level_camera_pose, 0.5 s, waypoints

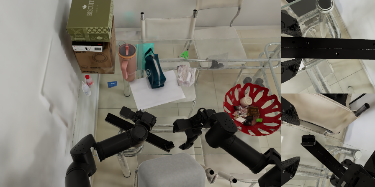R 159 1178 348, -42 90 -12, -29 0 96, 75. L -30 1282 423, -16 98 7, 45 0 89, 51. Camera 1300, -2 89 46, 100 2 0
R540794337458590488471500596075 L492821356484598507545500589051

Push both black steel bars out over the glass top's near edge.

R537799337459590488471500596060 L492820356487599506545500589064
